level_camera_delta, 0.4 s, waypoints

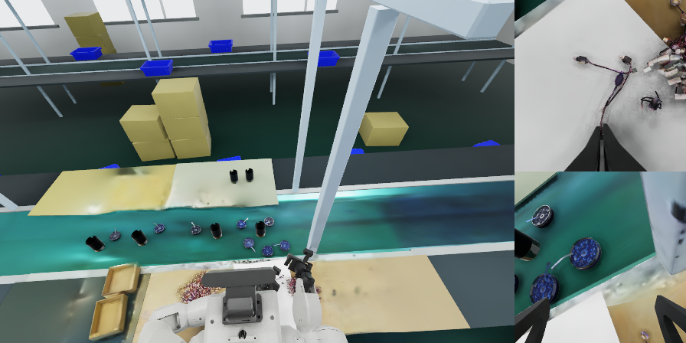R 169 1188 498, -4 62 78, 87 41 -28, 89. L 41 1274 404, 32 83 46, 82 0 -58, 3. Camera 1291, -3 71 70, 100 4 0

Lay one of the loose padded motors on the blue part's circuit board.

L489458497507499496497
